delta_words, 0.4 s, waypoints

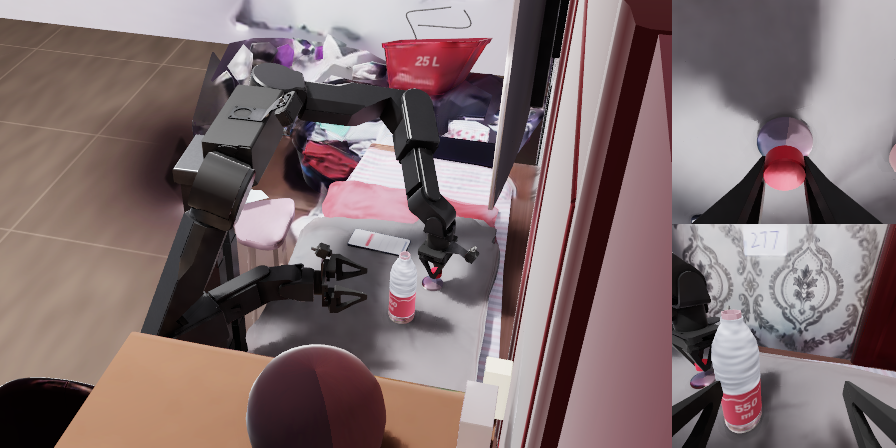R 60 1297 1481, 100 -1 -4, -4 -5 -100, 94. L 253 1410 1657, 0 100 0, -51 0 -86, 28. Base. Camera 1478, 0 61 80, 100 0 0

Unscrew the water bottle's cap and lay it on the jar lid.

R right 0 open 1 L left 1 down 17 away 1 tipaway 0 close 28
